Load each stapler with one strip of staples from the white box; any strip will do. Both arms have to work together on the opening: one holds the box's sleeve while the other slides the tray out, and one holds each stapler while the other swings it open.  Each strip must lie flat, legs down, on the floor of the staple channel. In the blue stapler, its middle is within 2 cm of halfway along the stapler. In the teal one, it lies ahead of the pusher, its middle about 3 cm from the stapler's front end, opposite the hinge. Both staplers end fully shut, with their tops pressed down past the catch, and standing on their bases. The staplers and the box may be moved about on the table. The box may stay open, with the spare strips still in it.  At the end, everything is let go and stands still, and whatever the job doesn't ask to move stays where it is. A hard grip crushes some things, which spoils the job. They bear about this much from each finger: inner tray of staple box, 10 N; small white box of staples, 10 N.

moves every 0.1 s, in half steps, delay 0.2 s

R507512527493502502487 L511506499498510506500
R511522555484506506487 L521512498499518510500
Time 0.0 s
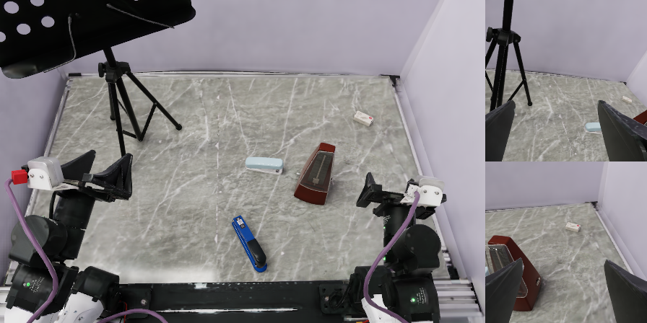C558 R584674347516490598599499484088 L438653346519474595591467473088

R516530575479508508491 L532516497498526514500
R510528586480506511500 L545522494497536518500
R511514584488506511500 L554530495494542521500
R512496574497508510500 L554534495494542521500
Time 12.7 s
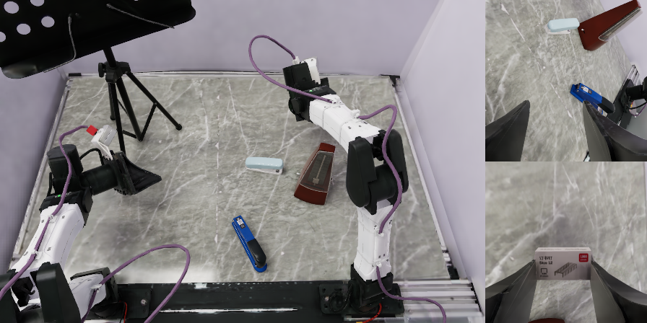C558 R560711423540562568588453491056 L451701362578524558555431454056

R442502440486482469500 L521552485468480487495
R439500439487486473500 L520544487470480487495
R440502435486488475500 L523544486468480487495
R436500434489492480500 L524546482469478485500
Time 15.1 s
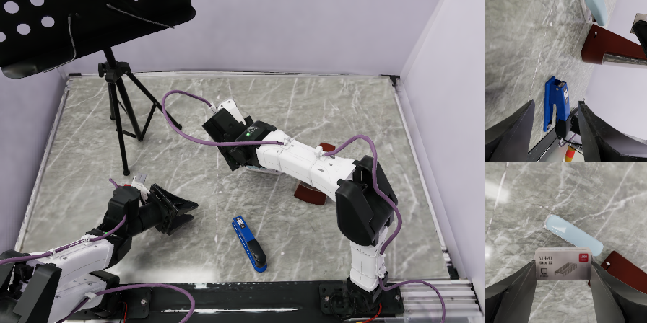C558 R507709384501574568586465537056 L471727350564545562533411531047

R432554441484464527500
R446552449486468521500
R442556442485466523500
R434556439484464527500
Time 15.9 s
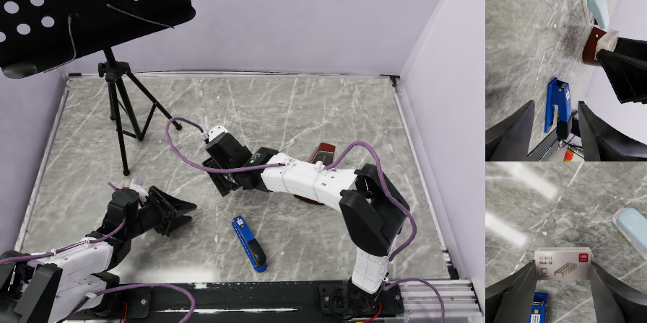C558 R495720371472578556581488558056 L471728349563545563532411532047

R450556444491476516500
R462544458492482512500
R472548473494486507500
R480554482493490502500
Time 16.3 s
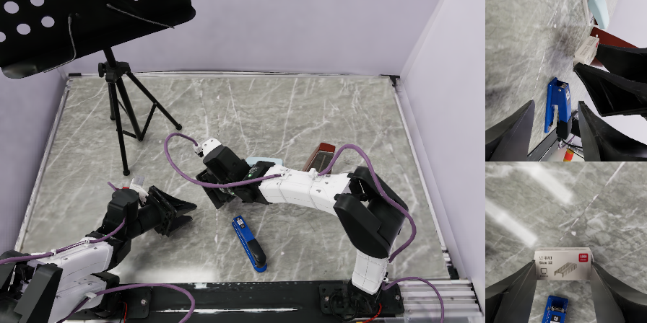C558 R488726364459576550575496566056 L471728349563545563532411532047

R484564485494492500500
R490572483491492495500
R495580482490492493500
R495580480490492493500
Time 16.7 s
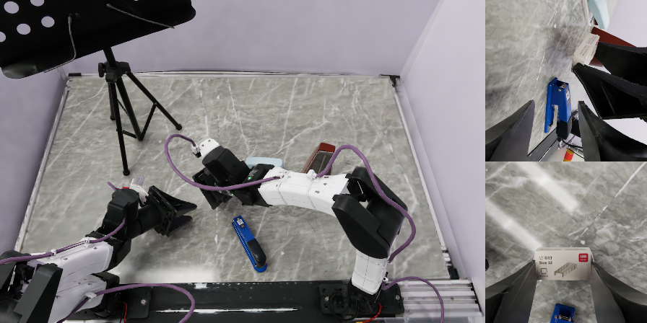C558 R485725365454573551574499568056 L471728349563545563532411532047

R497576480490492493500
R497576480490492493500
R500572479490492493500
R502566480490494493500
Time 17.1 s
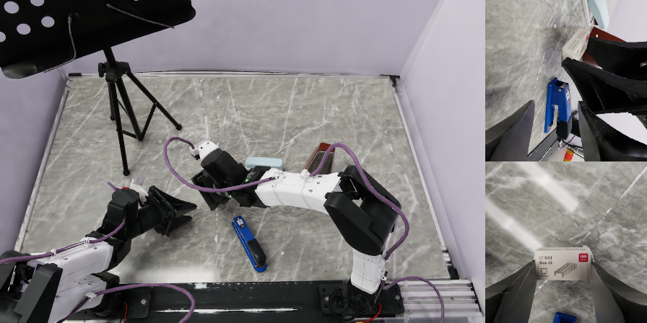C558 R484729365454573551573499568056 L471728349563545563532411532047

R502562478490494493500
R504558478492494493500
R504558478490494493500
R505560476490494493500
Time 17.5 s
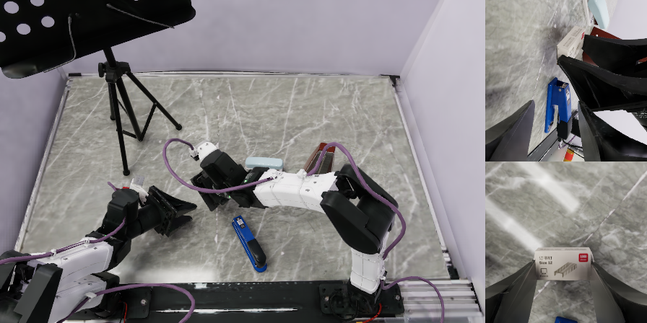C558 R483730366454573551573499568056 L471728349563545563532411531047

R506554479490494491500
R503534482493494494500
R496510491
R495494496
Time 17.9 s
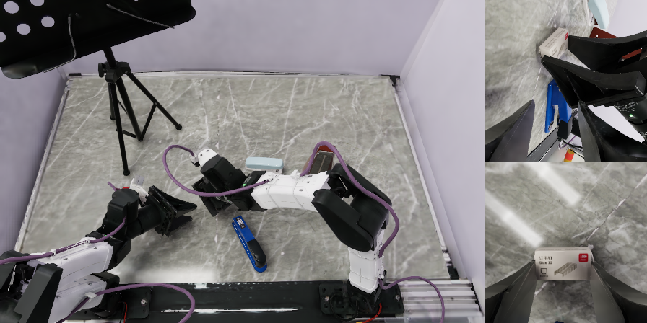C558 R485736364456576548573499569056 L471728349563545563532411531047

R496494499
R500494500
R501496502
R501496502
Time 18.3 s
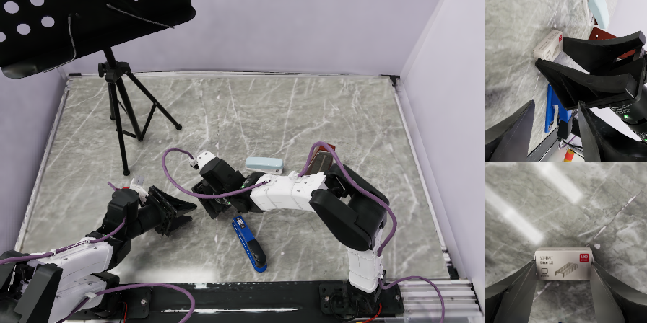C558 R484738362455577546571500570056 L471728349563545563532411532047

R501496502
R501496502
R501496502
R501496502
R501496502
R501496502
R501496502
R500496500502502501520
R500496500502502501520
R499496502502502501515
hold
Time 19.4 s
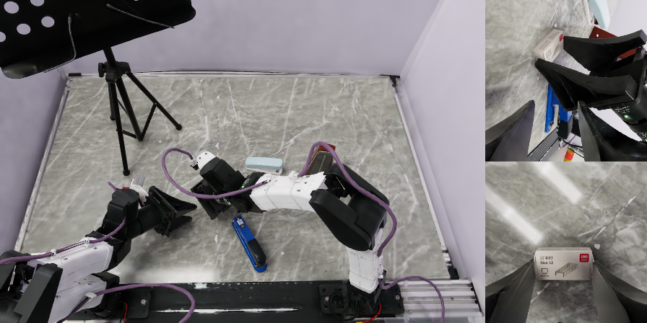C558 R484738362455577546571500570060 L471728349563545563532411532047

hold
hold
hold
R500480500
R498462501
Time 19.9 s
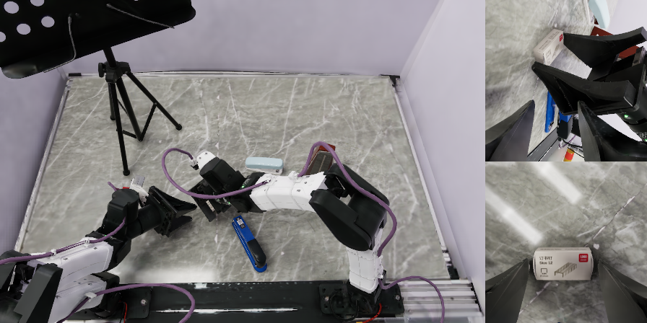C558 R484738363455577546571499570075 L471728349563545563532411532047

R498444501
R495432503
R493442504
R492458506
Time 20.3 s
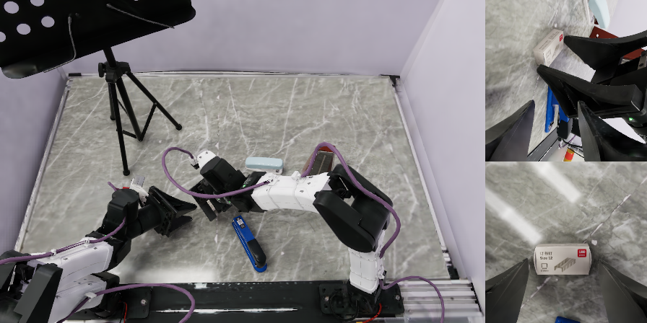C558 R485735362456577546571499570075 L471728349563545563532411532047

R513480518501500502500
R530494534503500505500
R541496545506500508500 L513510512
R546498549506500508500 L523516521
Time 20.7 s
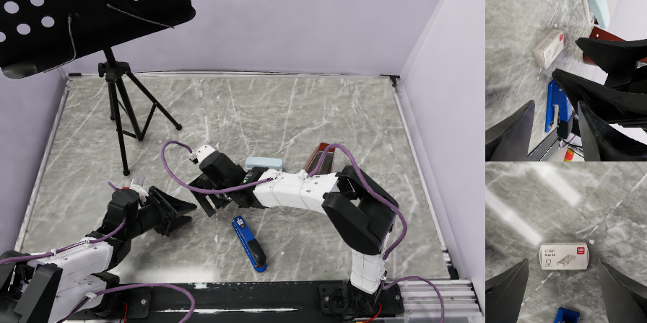C558 R484731363455576547571499570075 L471728349563545563532411532047

R537498544506498508500 L529520529
R514492529505494510500 L525502530507498498500
R503500518504492509500 L525478543516496494500
R501506513502494507500 L525470549519494493500
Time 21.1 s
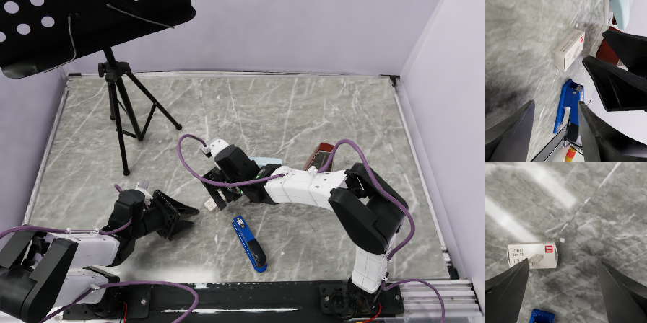C558 R492732369455574550573498568075 L472735348563551558535414538047

R501510513502494507500 L526478547514494494500
R504514514503496505500 L525482543512494495500
R504518514 L523480542512494495500
R506520514 L524480540512496495500
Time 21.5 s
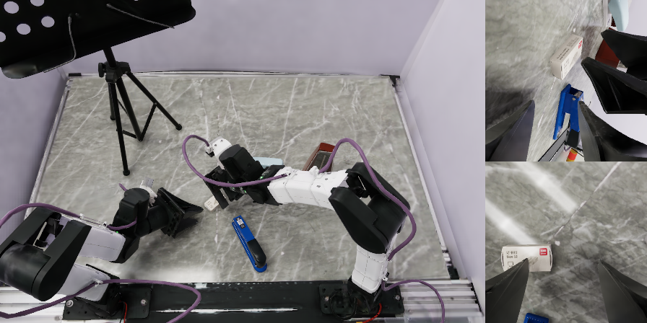C558 R492732370453572551572499569075 L474736351563550559535413535047

R504524514 L522482540512496495500
R505524512 L519484535509496496500
R504524507 L516482530509494496500
R503524505 L515478527509494496500
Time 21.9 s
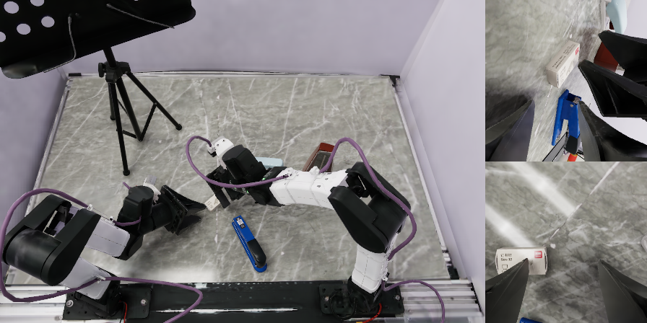C558 R493733371451570553572498569075 L476736353564549560535413534047

R503526503494496498500 L513480527509494496500
R505526504494496498500 L511482526507494496500
R506526502494498498500 L511480526507496496500
R504520499 L508484521507496496500
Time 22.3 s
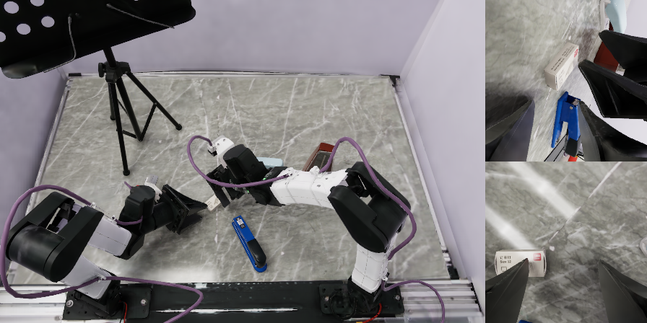C558 R492732372450569553572499569075 L476736354564549560535413534047

R501510498 L505490512
R501506496 L501498502
R501506496
R503506497
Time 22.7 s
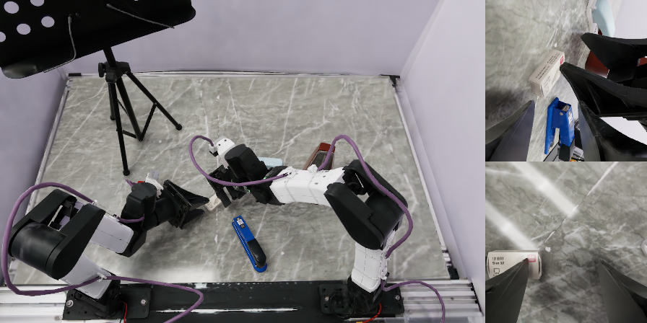C558 R493735373450570551572500570075 L478734357564545563532411531047

R503504497 L499504498
R503504497 L499504498
R503504497 L499504498
R503504497 L499504498
R503504497
R503504497 L499502498
R502504499
R502504499
R502504499 L502506501
R501504496 L507508504
R501504496 L511510505500498500500
R502504499 L516508509
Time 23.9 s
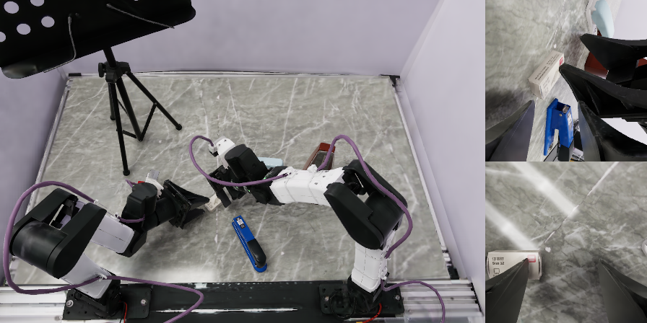C558 R493735373450570551572500570075 L478734357563545563532410531047

R502504499 L515500513
R502504499 L511492513503496497500
R501504496 L507490512
R502504499 L505490510
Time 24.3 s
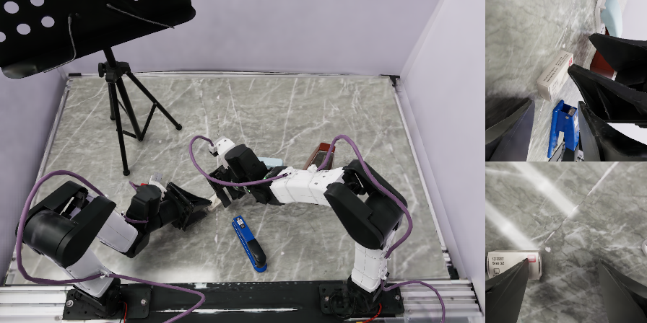C558 R493735373450570551572500570075 L479737356563546562533411533047

R502504499 L505490510
R502504499 L504490509
R501504498 L504492507
R501502498 L503496503
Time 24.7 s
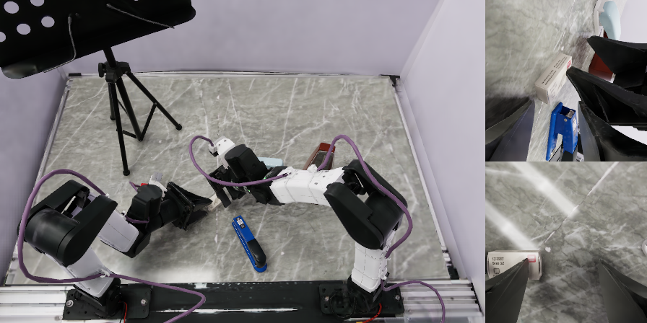C558 R493735373450570551572500570075 L480737357562546563532411533047

hold
R502504499
hold
hold
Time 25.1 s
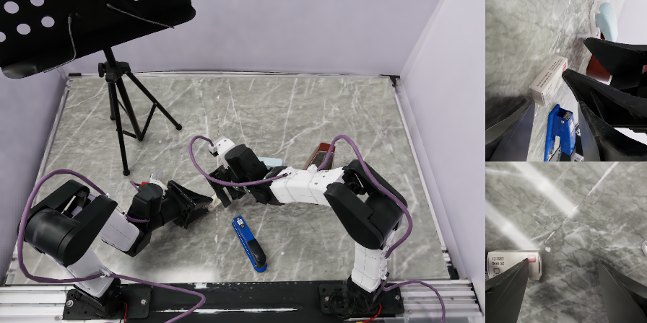C558 R493735373450570551572500570075 L480736358562545564532411532047

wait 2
L503500503
L506500508
L509500511
L511504512
L510512509
L510514509
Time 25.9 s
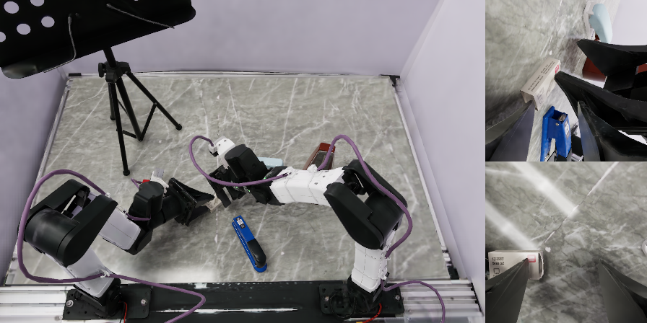C558 R493735373450570551572500570075 L481734360563544564531410531047

L507512506
L503510503
L501508502
L499508502
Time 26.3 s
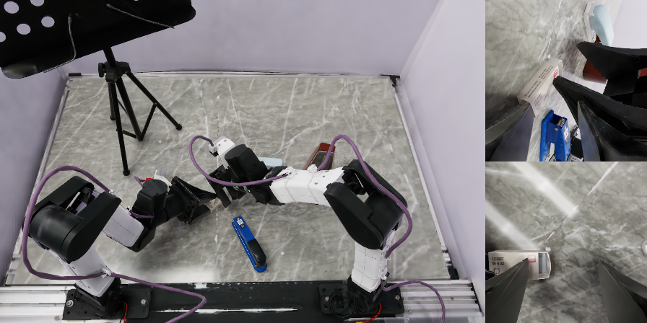C558 R493735373450570551572500570075 L483735361563544564531410531047

L499508502
L499506502
hold
hold
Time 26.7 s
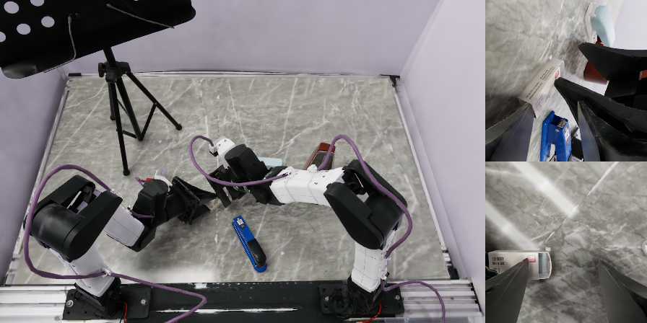C558 R493735373450570551572500570075 L483736361563545564531411532047

hold
L495500494
L489498488
L484498483
L479498477
L469486462
L459474455
L465478463
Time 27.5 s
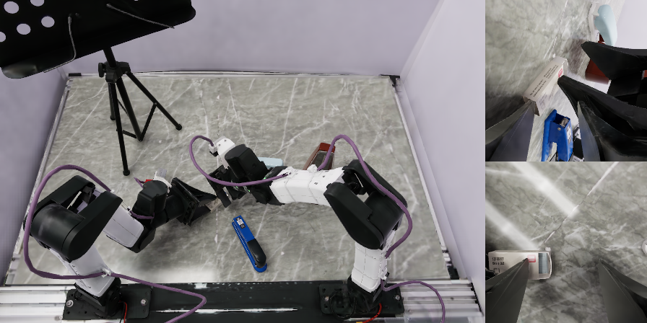C558 R493735373450570551572500570075 L482736359562545564532411533046

L475494472
R498478501503500503500 L487520473513520527500
R497460503506500508500 L487530471526532547500
R494446505509500511500 L488524476540538555500
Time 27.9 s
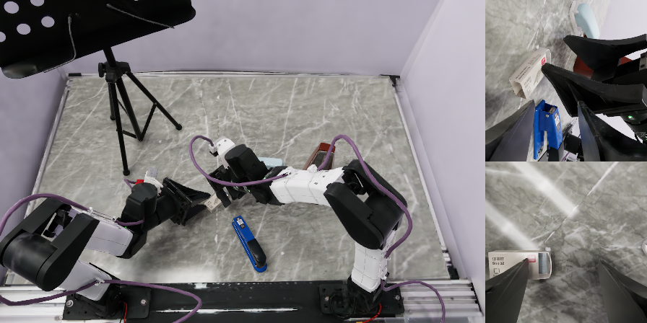C558 R493735373450570551572500570075 L479729358562541567529409528046

R494440507511500512500 L493512481538536548500
R493442504509500511500 L495506488557546562500
R492444506509500511500 L498506493573556579500
R489442509511500512500 L498504493589568594500
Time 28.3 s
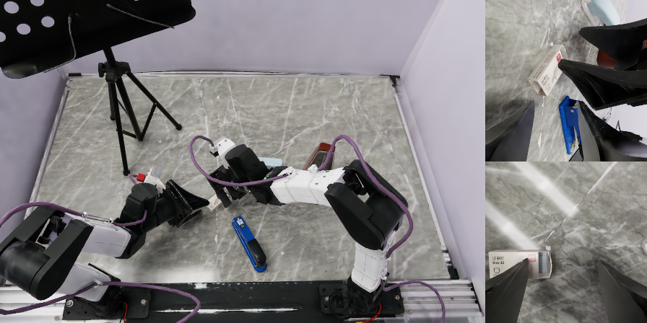C558 R494735372450570551572500570075 L477732356562544565551414510046

R488442511511500513500 L495504496599572604500
R493450517511500512500 L487508501597568603500
R498454522511500512500 L483508501589562596500
R499460525511500512500 L482506505578552585500
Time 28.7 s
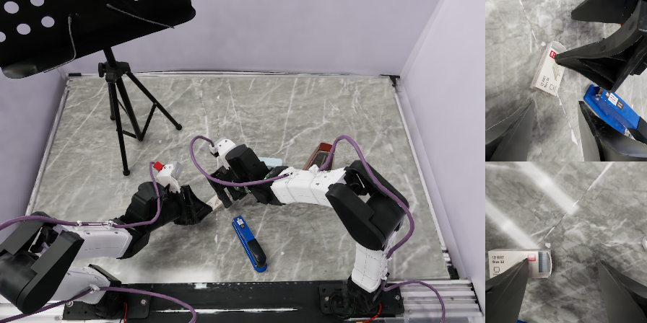C558 R494735372451571550572500570075 L479731355565543563574445462046

R497460526511500512500 L483502508556536560500
R499462527514500510500 L492498506538520534512
R502466530514500508500 L496496505525510515512
R503470532515502506500 L506494502518504503509
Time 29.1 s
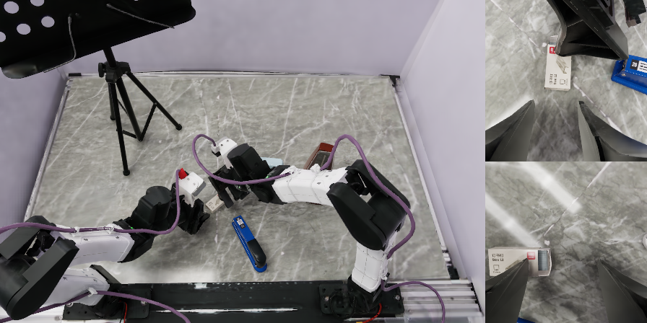C558 R495735372450572549571502570075 L478732355564546561573487433046

R506472535515502506500 L508496500516502496500
R506474535515502504500 L505500497512502495500
R505474533515502504500 L497502495509500498500
R503472532515502504500 L495500494506500500500
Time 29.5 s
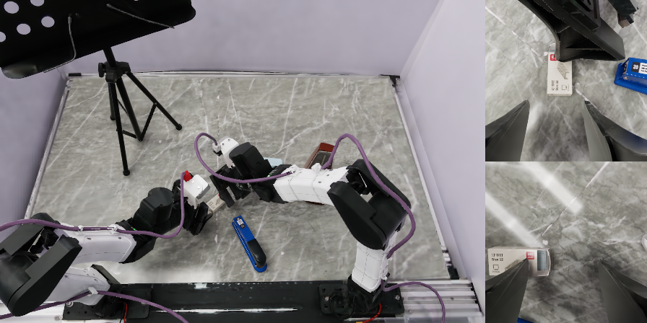C558 R495735372449571548571504571075 L480731356565542563571497429058

R502474530515502504500 L495500494
R500474529515502504500 L494504492
R500474529515504504500 L492504491
R500474527515504504500 L494504492
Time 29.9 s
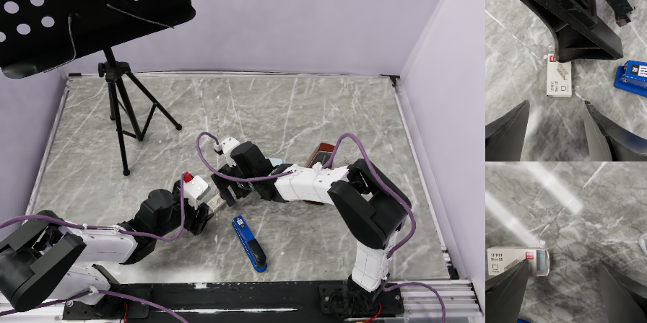C558 R496735373448571547570504571075 L480730356565540564571498430058

R499474525513504504500 L495502494
R496476520512504503500
R494478513509504505500 L500494500
R491480508505502506500 L500496500
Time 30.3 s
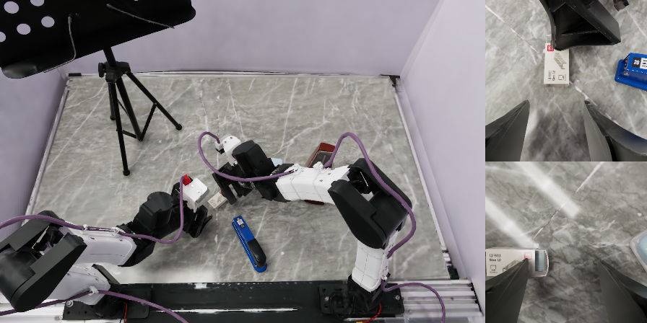C558 R497735375449570550571501571075 L479732355565541564571499429058

R491480504503500505500
R487482501502498507500
R487482501502498507500
R488484499500498506500
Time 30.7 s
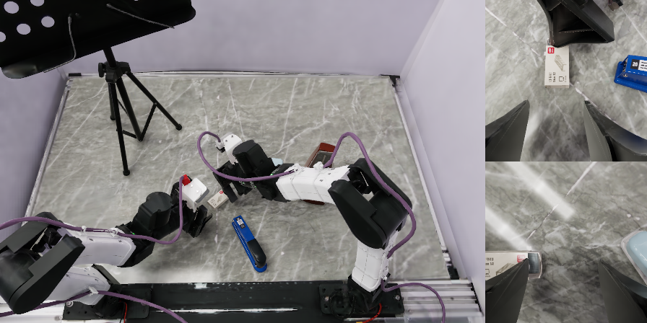C558 R497735376451569553572498569075 L479731355565540565571499429058

R488488499500498506500
R488492499
R490496499
R490496497
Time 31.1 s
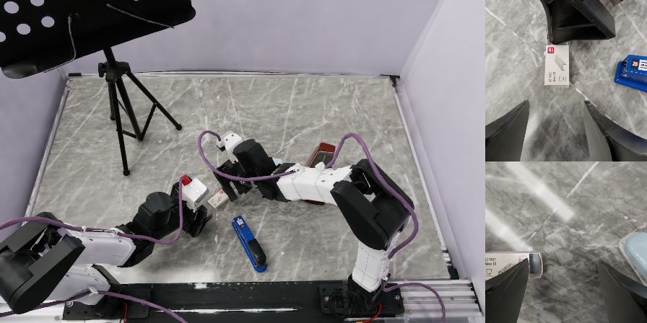C558 R497733377450568554572498569075 L479731355565540565571499429058

R492496498
R494498498
R496498501
hold
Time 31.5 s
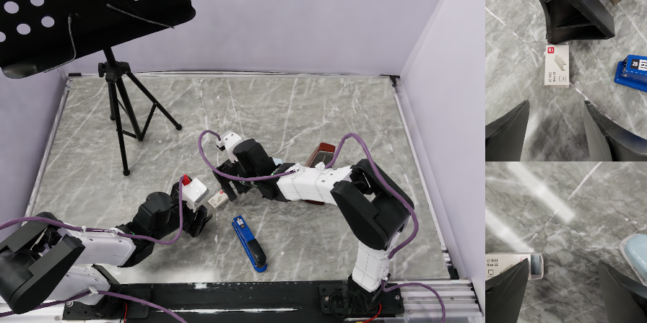C558 R497733377449567554572499569075 L479731355565540565571499429058

hold
hold
L513512512
L521520523500502500500
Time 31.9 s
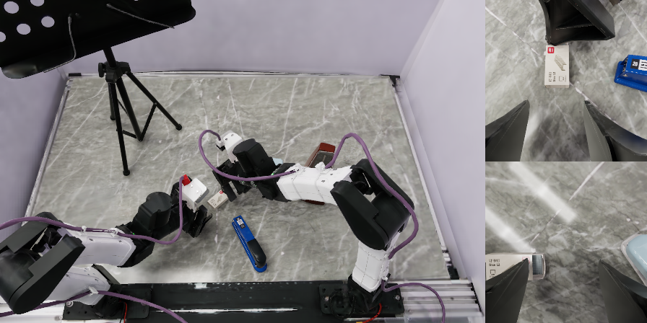C558 R496733376449567553572500570075 L479731355565540565571499429058

L529524529
L528502531506502495500
L535478539511502491500
L532480534509502490500
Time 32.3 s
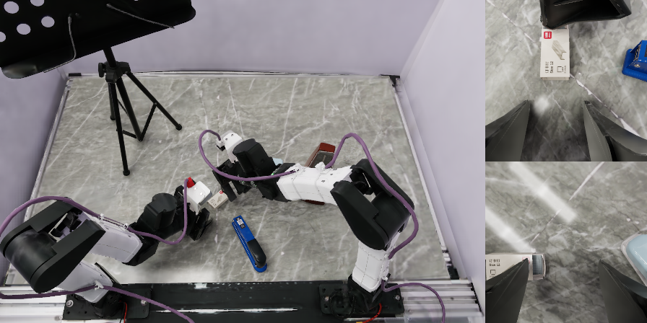C558 R496733376449567553572500569075 L480738356563545563571499429058

L530486532508502494500
L528488531506502493500
L527488529506502493500
L528492527506502495500
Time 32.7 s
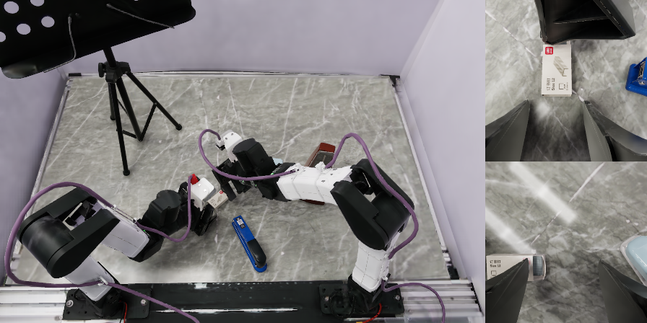C558 R496732377448567553572500569075 L482738358564543564571499429058

L526494526506502495500
L521496521
L516496515
L514496510
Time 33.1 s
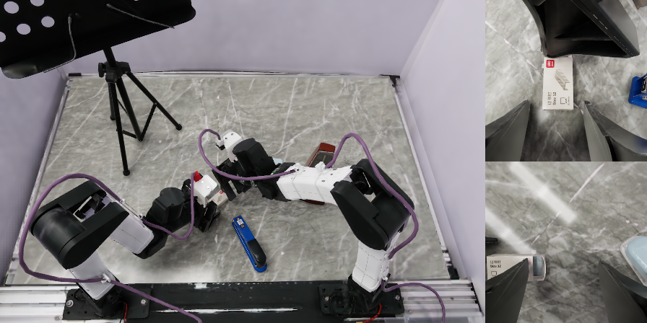C558 R496732377448567554572500569075 L484738361565541564571499429058

L512496508500502500495
L512496508500502500495
L510496507500502500495
L505500504498502499495
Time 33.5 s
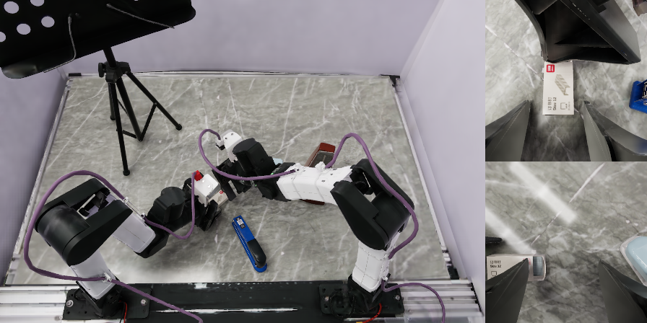C558 R496732377448567554572500569075 L486737362565539565571499429056

L501506498498502501495
L499506498498502501495
L501502498498502501495
L501500498500502500495
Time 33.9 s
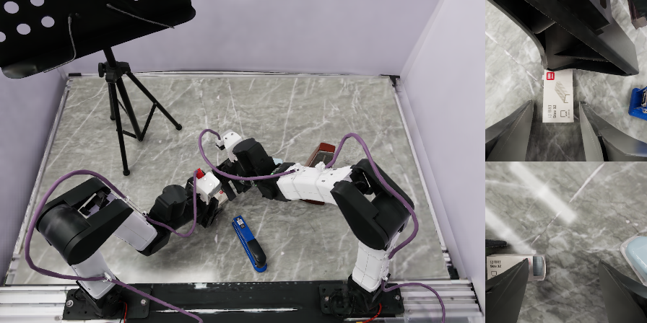C558 R496732377448567554572500569075 L486737363565539565570500429049

hold
L499496502
L499496502
L500496500
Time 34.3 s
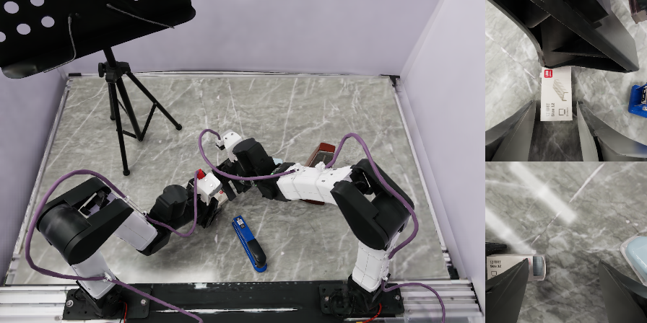C558 R496732377448567554572500569075 L487738363566540564570499428045

L502496501501500498495
L502496501501500498495
L499496502501500498495
L499496502501500498495
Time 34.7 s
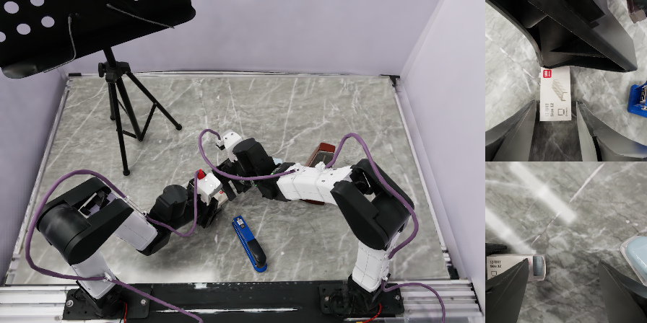C558 R496732377448567554572500569075 L487738363566540563569499428042

L500496500501500498495
L502496501501500498495
L500496500502498499495
L500498500501498498495
